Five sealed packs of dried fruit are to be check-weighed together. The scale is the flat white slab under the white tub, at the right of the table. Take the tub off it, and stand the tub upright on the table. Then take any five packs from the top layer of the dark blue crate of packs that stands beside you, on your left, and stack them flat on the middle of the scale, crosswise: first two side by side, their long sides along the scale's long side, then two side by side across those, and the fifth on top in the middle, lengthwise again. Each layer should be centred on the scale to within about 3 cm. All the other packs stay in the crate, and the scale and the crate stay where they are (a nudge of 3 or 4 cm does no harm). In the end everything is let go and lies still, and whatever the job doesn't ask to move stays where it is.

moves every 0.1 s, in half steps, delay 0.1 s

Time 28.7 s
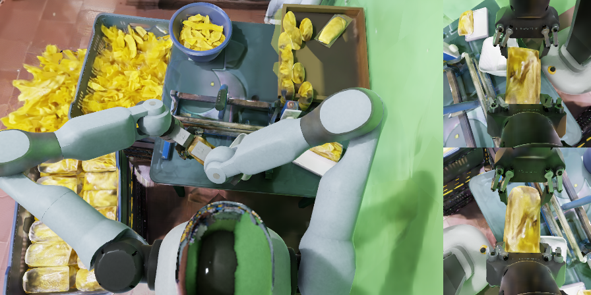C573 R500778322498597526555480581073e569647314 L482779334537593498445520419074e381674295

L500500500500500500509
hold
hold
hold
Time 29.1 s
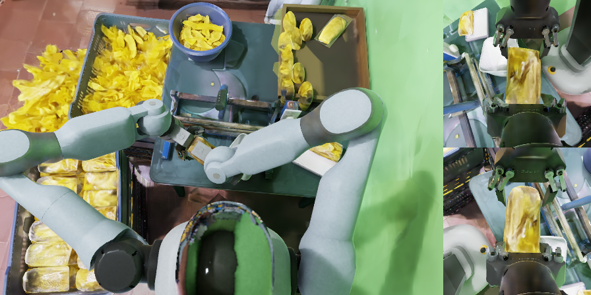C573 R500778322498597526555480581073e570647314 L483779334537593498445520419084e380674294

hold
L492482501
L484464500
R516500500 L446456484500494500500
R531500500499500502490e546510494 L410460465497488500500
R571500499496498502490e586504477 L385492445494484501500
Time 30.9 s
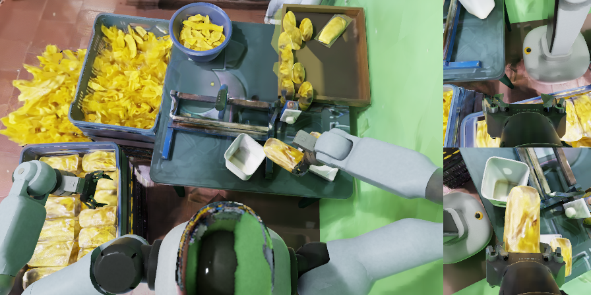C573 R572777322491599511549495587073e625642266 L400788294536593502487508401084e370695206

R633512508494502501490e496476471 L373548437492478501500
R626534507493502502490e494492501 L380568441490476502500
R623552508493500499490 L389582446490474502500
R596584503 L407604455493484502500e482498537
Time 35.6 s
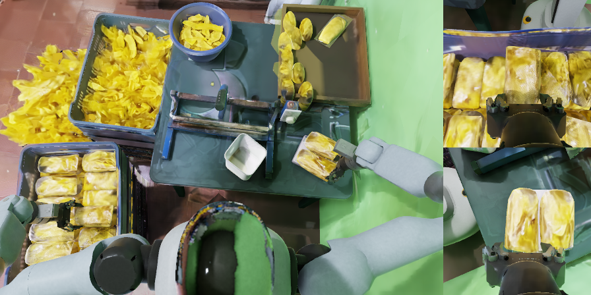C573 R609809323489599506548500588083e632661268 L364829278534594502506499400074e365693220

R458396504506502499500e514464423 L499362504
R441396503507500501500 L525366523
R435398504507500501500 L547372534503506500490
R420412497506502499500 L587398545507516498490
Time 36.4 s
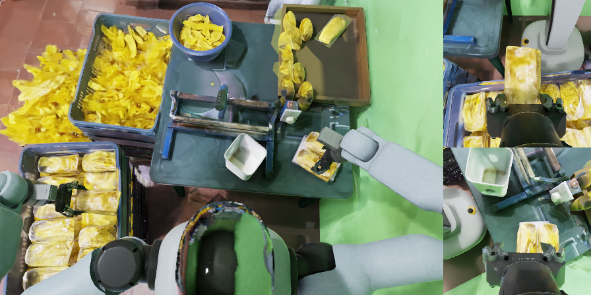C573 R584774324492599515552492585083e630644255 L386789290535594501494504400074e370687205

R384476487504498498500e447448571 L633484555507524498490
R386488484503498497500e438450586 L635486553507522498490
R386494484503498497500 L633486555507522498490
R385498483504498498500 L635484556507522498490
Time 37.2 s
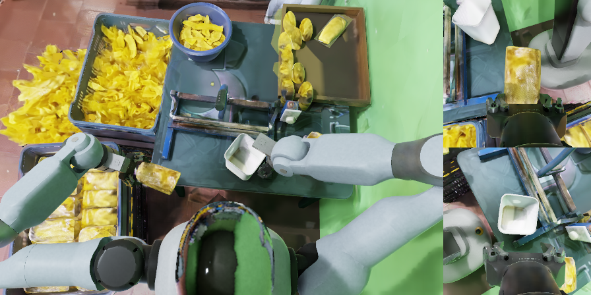C573 R541769321495598521555486583083e607633285 L435784312536593500469512406074e362685239

R387496493505500497500 L626488554507520498490
R389496494504498498500 L627486557506520499490
R390494495506498499500 L627486560507520501490
R409496498 L611488554507518501490
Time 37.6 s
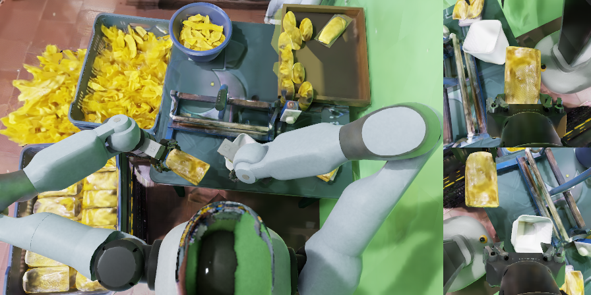C573 R516768318497597524554482582083e580628299 L464781325537593499454517413074e368682273

R424496498504500498500 L595492544506514499490
R452496502e479530529 L563494533504508498490
R465498502e504540529 L540496520501506498490
R484502497 L517498511e515490520
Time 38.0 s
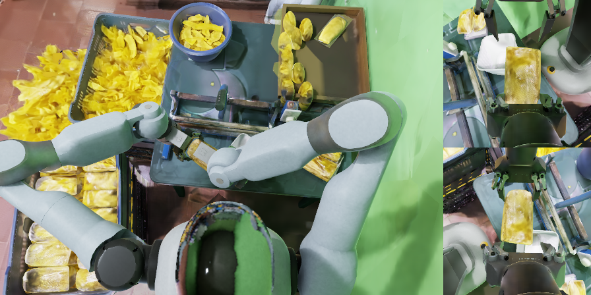C573 R503767318498596526554479581083e567630305 L481779333537593499446520418074e377681291

R493500499 L509498505e508490509
hold
hold
hold
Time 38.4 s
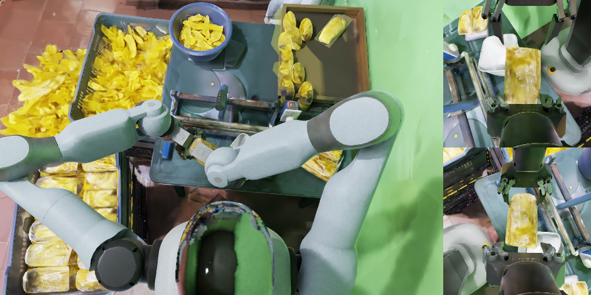C573 R501767318498597526554479581083e569633306 L482779334537593498446520418074e379680294

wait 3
R499512504500500500517
R501524508500500500517
R501544514499500502513e513558534
R502558517e518576541
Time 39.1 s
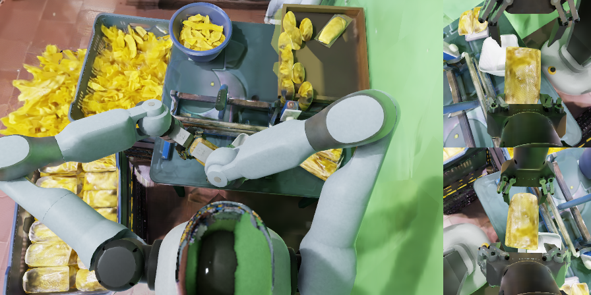C573 R501769318498596526554479582096e568634308 L483779334537593498446520419074e379680294

R502550510
R502532507
R499512507
R500504503e509514505
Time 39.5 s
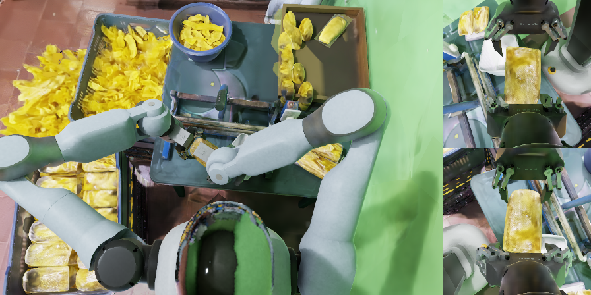C573 R502778321497597526554480582099e570645313 L483779334537593498446520419074e379680294

Re510512503
hold
hold
hold
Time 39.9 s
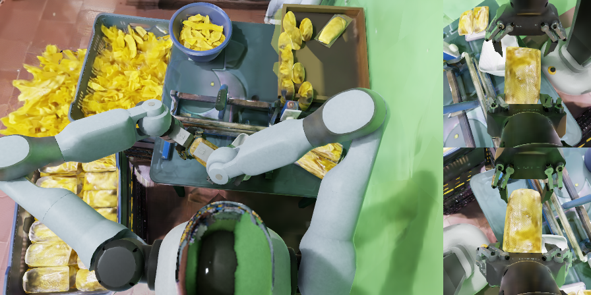C573 R501779321497597525554480582099e571647314 L483779334537593498446520419074e379680294

R502500501500500500460
R502500501500500500460
R500500500500500500460
R500500500500500500460
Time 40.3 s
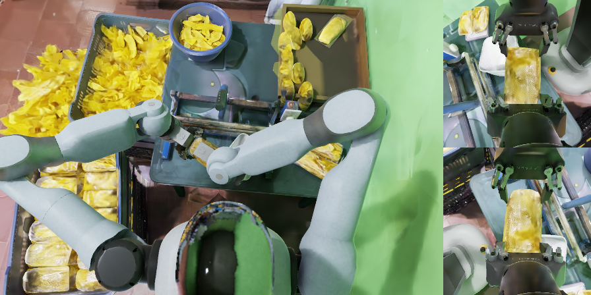C573 R502779321497597526554480582074e571647314 L483779334537593498446520419074e379680294

R500500500500500500460
R500500500500500500460
hold
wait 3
L500500500500500500514
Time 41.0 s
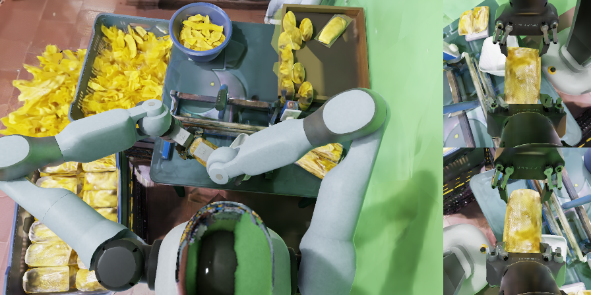C573 R502779321497597526554480582073e571647314 L483779334537593498446520419074e379680294

L500500500500500500512
L500500500500500500509
hold
hold
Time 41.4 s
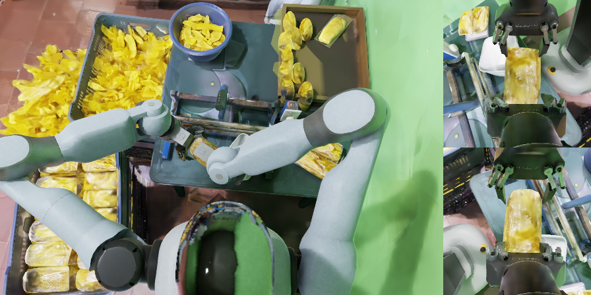C573 R502779321497597526554480582073e571647314 L483779334537593498446520418084e379680294

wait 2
L493482499
L484466500
R513500503500494500490 L448456481500494500500
R526500509498488499490 L418456458497490500500
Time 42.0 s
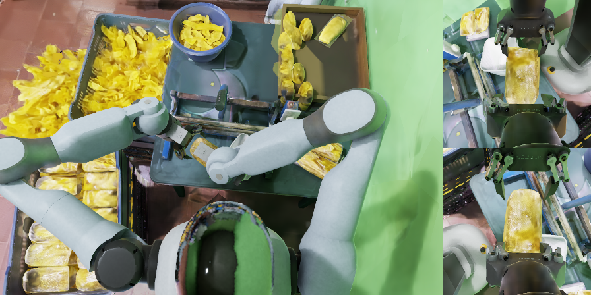C573 R502779321497597526553480582073e573647313 L479775333537593499446520418084e376679289

R560500518495476496490e573492474 L400486436494486501500
R581496527494464498490 L396516425494484501500
R603496532494458498490 L392530414492482501500
R607496531493456496490e587468434 L393528415493482499500
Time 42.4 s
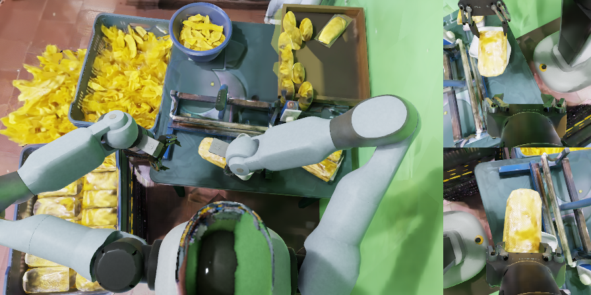C573 R513778326492597522533482592073e587646308 L458773322536593500456517412084e365681264

R610498533494456495490e555448436 L394528418493482499500
R609494543497456495490 L392530417493482499500
R611494542495456496490 L392530417492482501500
R611494542495456496490 L392530417492480501500
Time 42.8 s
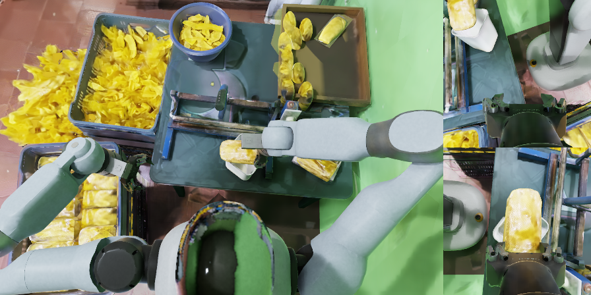C573 R534778331488598513499486599073e599639296 L436779306537593501467514407084e363686231

R612494543495456496490e517476467 L391530421494480501500
R611494544495456496490 L387530423493480502500
R611492547495456496490 L386530422492480501500
R610492546495456496490 L386530422492480501500
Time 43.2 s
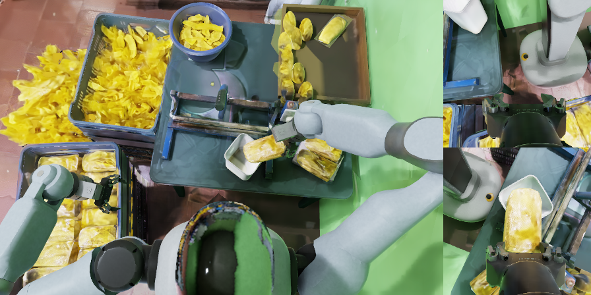C573 R555777338487599504464491593073e604635290 L414785290536593501479509403084e371688204

R616496548497456495490e533526491 L380532420493478502500
R618500548497456495490e537538496 L381530421493480502500
R609510543494458498490 L383540422493480502500e521472468
R601514541495456496490 L385548426493478502500e510476485
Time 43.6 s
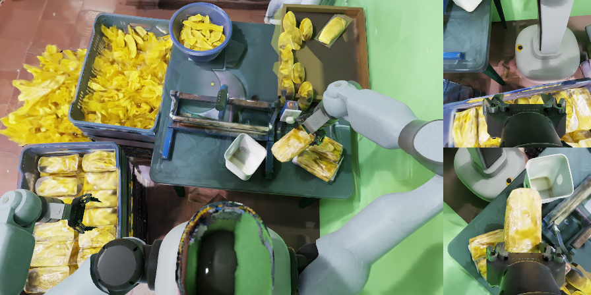C573 R578777346489599496435496576073e609640289 L392791275536593502491506401084e378686191

R590528535495456496490 L390568426490476502500
R577536529494456498490e517560524 L396584431490476502500
R562564525497472497490e521576525 L418604448494486501500
R551590526500490500490 L432618463
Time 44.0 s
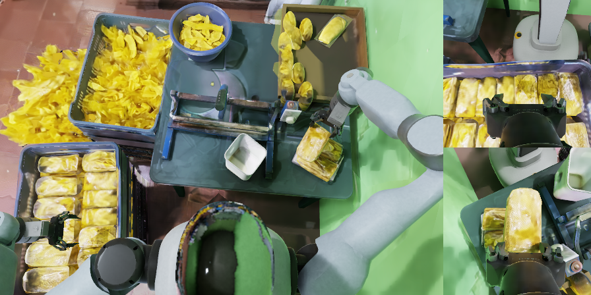C573 R595784352494599489414500551073e611649293 L372805262535594503505501400084e378685191

R528596510 L459612477
R513588503 L472602487
R499558504e501546514 L485572496
R499536502e505534507 L490544497
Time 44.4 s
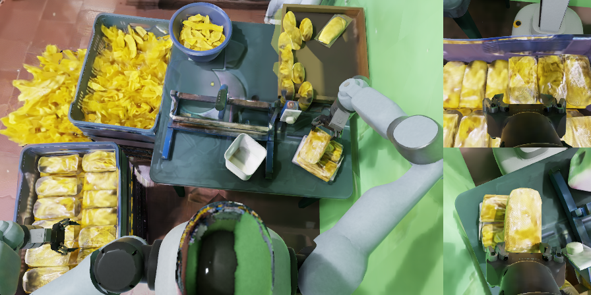C573 R600801353494599489413500549073e612662298 L365826259535594503506501400084e373693199

R499514504 L494520498
R500504503 L497506497
hold
hold
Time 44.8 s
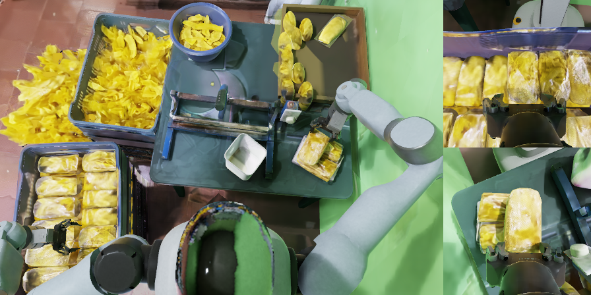C573 R600804354494599489413500549073e612666299 L364830258535594503507500400084e372696202

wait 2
R499504502 L500514497
R499506502 L503526497497502500500
R500510500 L505528497
R497510500 L506526502
R497510500 L507526498
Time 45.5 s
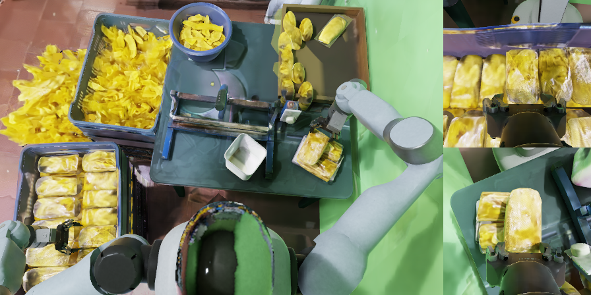C573 R600805354494599489413500549073e612667299 L365834258535594501505499400084e372698204

R497510500 L508524499
R499508502 L507522501
R499508502 L507522501
R499506502 L503512500
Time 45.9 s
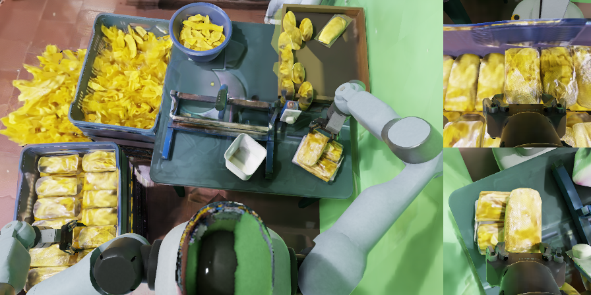C573 R600807354494599489413500549073e612668300 L366839258535594501506499400084e372700205

L501504498e496496507
Le495494506
hold
hold
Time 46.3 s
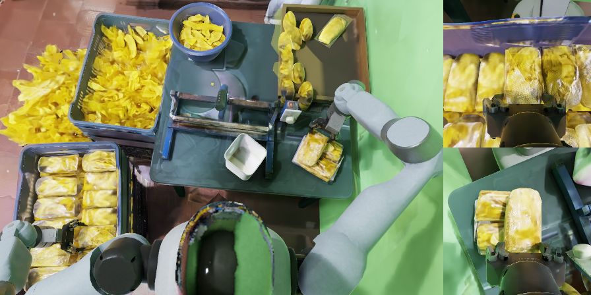C573 R600808354494599489413500549073e611668300 L366840258535594502505500400084e371701206

hold
hold
R500500500500500500524 L501500498500500500460
R500500500500500500524 L500500500500500500460
R500500500500500500521 L499500502500500500460
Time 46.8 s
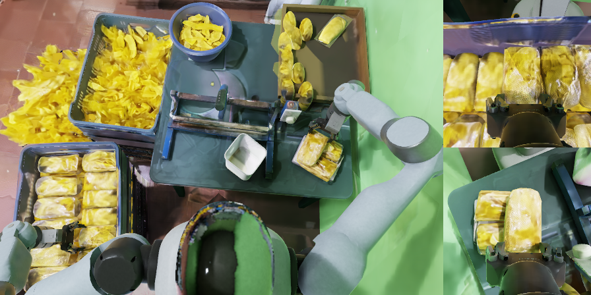C573 R600808354494599489413500549081e611668300 L366840258535594501506499400075e371701206

R500500500500500500507 L500500500500500500460
L500500500500500500460
L500500500500500500460
hold
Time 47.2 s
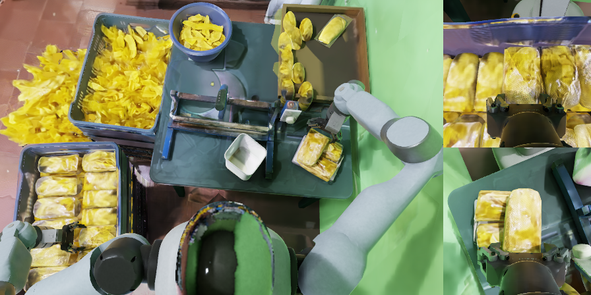C573 R600808354494599489413500549096e611668300 L366840258535594501506499400074e371700206

hold
R500488500 L499480502
R502476501 L497458500
R496444505500504500500 L495414503
R493424502500510500500 L494378501
R472412503504524501500 L495360503
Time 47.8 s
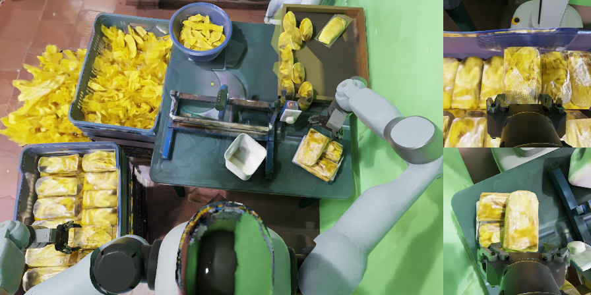C573 R599800355494599489414500551096e612664298 L365828258535594501506499400074e372693202

R457412496506536502500e531452450 L498356506
R443420484505540504500e534462445 L528364526503506500490
R431428483506540505500 L554374542504508501490
R421438477505538504500 L591406562506516499490e516488477
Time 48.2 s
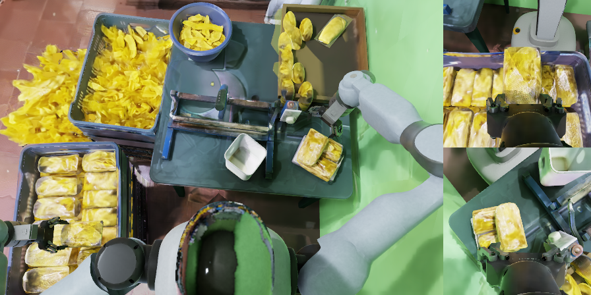C573 R591784355491600495431497572096e617654290 L367800260535594501506499400074e377682193

R418444471505540504500 L609432571508522499490e503502497
R411456463505540504500e519486464 L626458580510524498490
R405462458505538504500e520494470 L629472580507522498490
R396472451503536505500 L632482579507522498490
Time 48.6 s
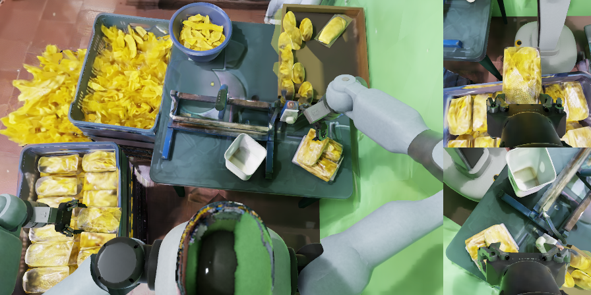C573 R575773351490599503456492589096e619649283 L388789274535594501494503400074e377681193

R393478451503536505500 L630484581508522499490
R394488447505536504500 L630486578508522499490
R392492445505534504500e496512515 L631486576507522498490
R390496441503534503500e490518528 L630484575507522498490
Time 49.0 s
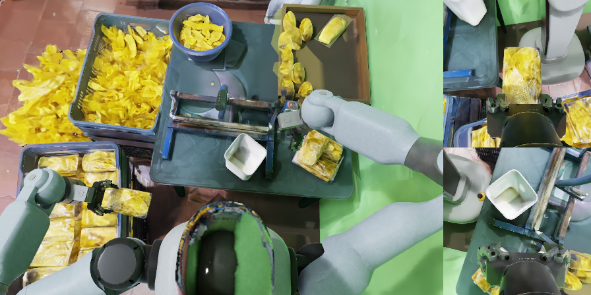C573 R555769343489599511484487598096e619647283 L413786291535594500480508402074e369684208

R393498441503536503500 L627484575507522498490
R393496441503536503500 L625486574507522498490
R407494447506538499500e364398552 L625486574508520499490
R405496446506540499500e377434552 L625486574508520499490
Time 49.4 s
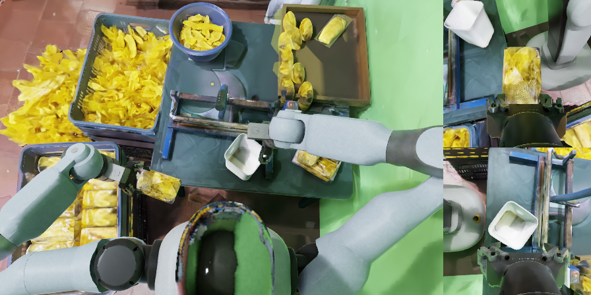C573 R533768334489598517512485598096e606640291 L439783307536593500467513407074e363684236

R402498443506542499500e383466554 L624486573506520499490
R398496445506538499500e379474551 L620488578506520499490
R399496446504536501500 L618486583508518499490
R420496458504528501500 L604488575508516499490
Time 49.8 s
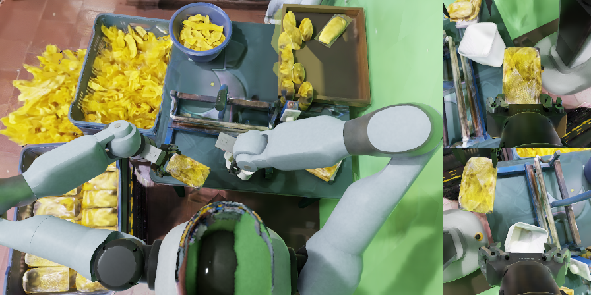C573 R513767324495597523541481589096e583632300 L465781321537593498454517413074e367683271

R439498471502522501500 L593490566506514499490e564484617
R458500481502514501500 L562494548503508500490e548486578
R471498492502508501500 L536494538504506501490
R489500494e504520514 L513498519
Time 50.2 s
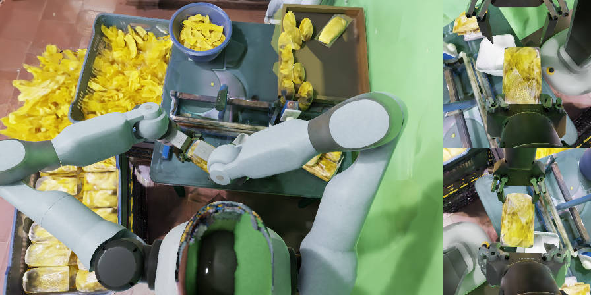C573 R502767318497597525553480582096e568630304 L481779332537593498446520418074e377680292

R496500499e515520513 L506498508
hold
hold
hold
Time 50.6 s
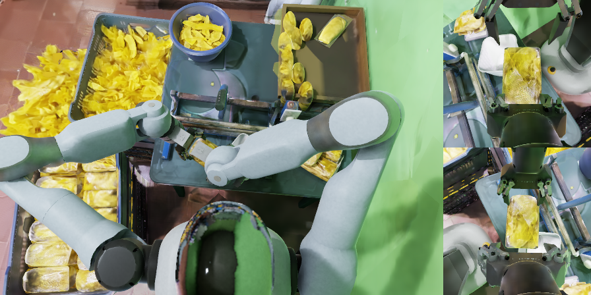C573 R501767318498597525554480582096e568633306 L482779333537593498446520419074e379680294

hold
R502512504
R504524508
R505546512
R506560515500502500500e517576542
R508550509e525574539
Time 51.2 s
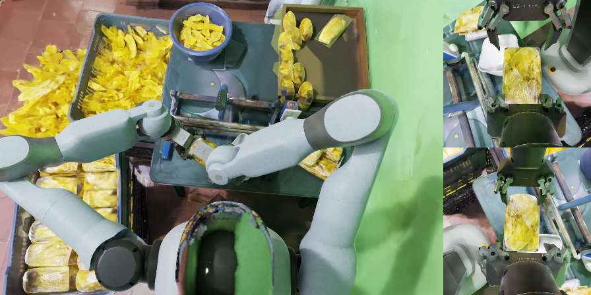C573 R502773321497596526554479582096e568637309 L482779333537593499446520419074e379680294

R504534501
R500512503
R502506501
hold
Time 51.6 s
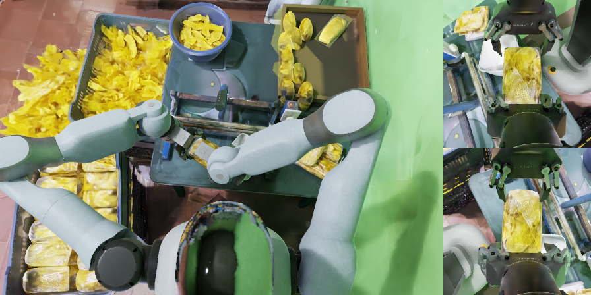C573 R502778321497597526554480582096e570645313 L482779333537593499446520419074e379680294

hold
hold
R502500501500500500460
R502500501500500500460
R500500500500500500460
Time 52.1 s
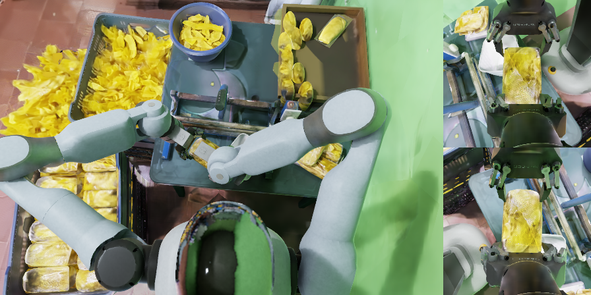C573 R502779321497597526554480582080e570645313 L482779334537593499446520419074e379680294

R500500500500500500460
R501500498500500500460
R501500498500500500460
hold
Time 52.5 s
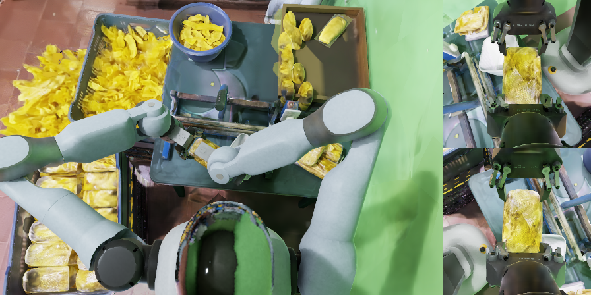C573 R502779321497597526554480582073e570645313 L482779334537593499446521419074e379680294

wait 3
L501500498500500500514
L500500500500500500512
L500500500500500500510
hold
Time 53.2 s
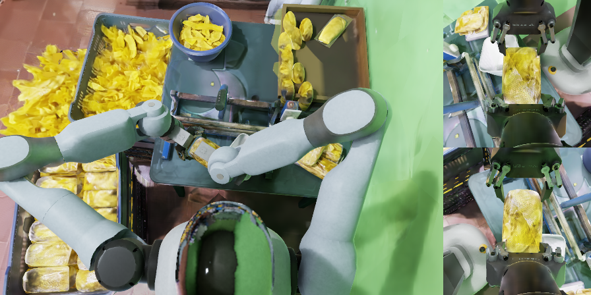C573 R503779322497597526554480581073e571645313 L483779334537593499446521419083e379680293

hold
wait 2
L491480498
L483462499
R513500503500494500490 L449454474500494500500
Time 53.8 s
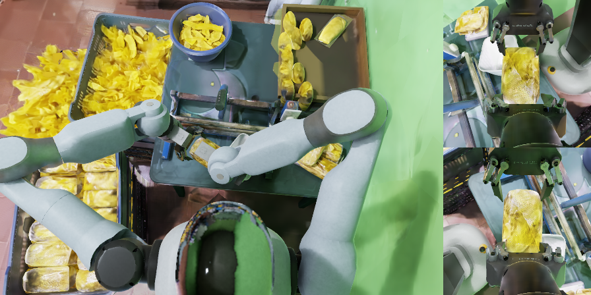C573 R503779322497597526554480581073e572645313 L481777333537593498446520418084e377680290

R528500507498488499490e543506491 L418460446497490500500
R567498513497476497490e581494473 L399490418494486501500
R591498518494466498490 L401516406494484501500
R618498519494462495490 L400528395492484501500
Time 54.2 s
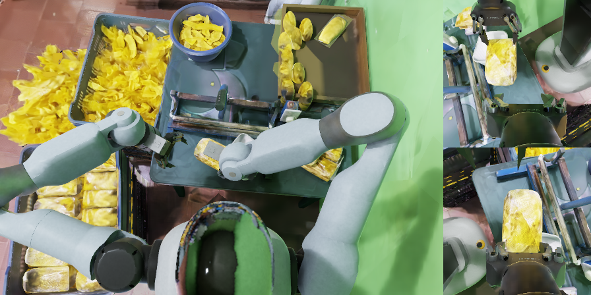C573 R510778324494597524542481589073e582645309 L464772323537593500454519413084e367680269

R620496521495458496490 L403526397493484499500
R624496519493458496490e574452419 L401526401493482499500
R627496521493458496490e539436424 L399528399493482499500
R630492534497458495490 L398528401493484499500
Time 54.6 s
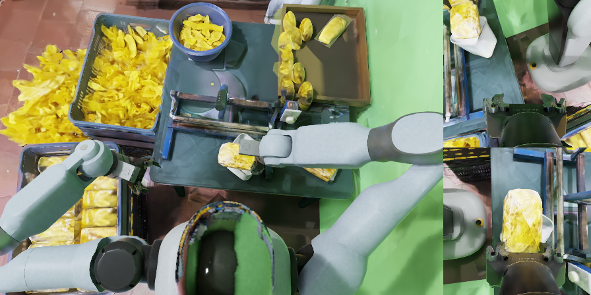C573 R533778326489598516510485598073e602640296 L442777303536593501465515408084e363686232

R630494534497458495490 L398530401492482501500
R627494531495458496490 L397528405493480502500
R628494533495458496490 L394528405493480502500
R629494535497458495490e538508464 L391530406493482499500
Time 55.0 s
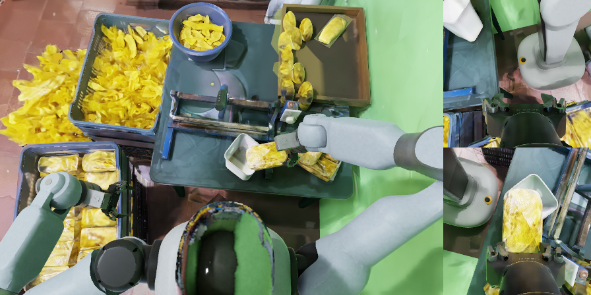C573 R558778330487599507476490596073e607633284 L421783284536593501476510403084e373687199

R629494535497458495490e540520470 L390530404492480501500
R626494536495460496490 L385530403493480502500
R627494537495460496490 L387530405493480502500e546468450
R629500535497460497490 L385536406493480502500e535476467
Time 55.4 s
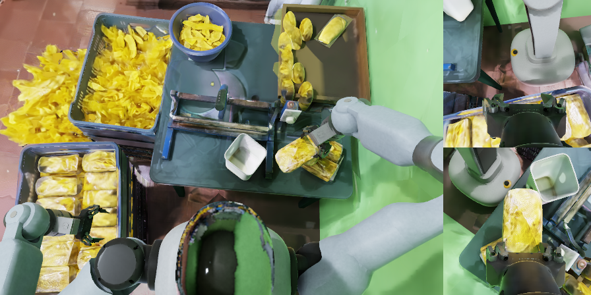C573 R582777336488599499445494583073e613636280 L400789265536593502488506401084e386683182

R630506531495460496490e535546495 L387544405492480501500
R618518529495458496490e536556504 L393562410492478501500
R602526530497458497490 L398578416490476502500
R585546526497466497490 L417602434494484501500
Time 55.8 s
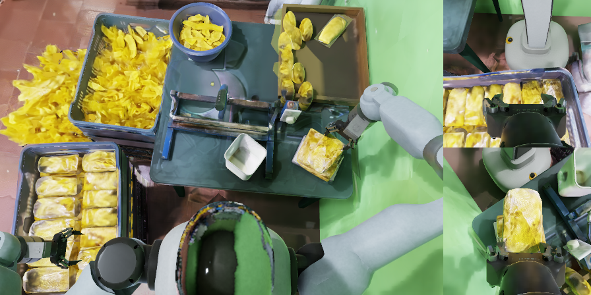C573 R606779340491599491421499561074e618644281 L379799247535594502502501400084e390682178

R575560522497476497490 L430620450497494500500
R548572514498488499490 L456620475
R536570504497496497490 L473612488
R521554499 L488578498
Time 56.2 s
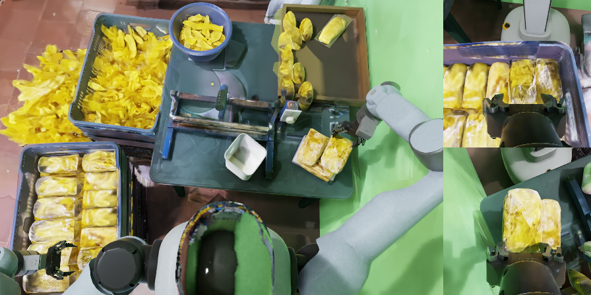C573 R617791344493599489413499549074e612649292 L367821238535594502506500400084e386694182

R511536499 L491550498
R501512508 L494522501e487502515
R502504507 L499508502e488490511
R502498504
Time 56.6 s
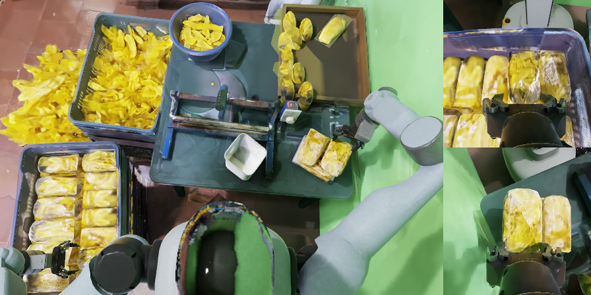C573 R618798343493599488413500549074e612654295 L366830239535594502507500400084e384700185

R502498504 L499502494
R502498504
R502498504
hold
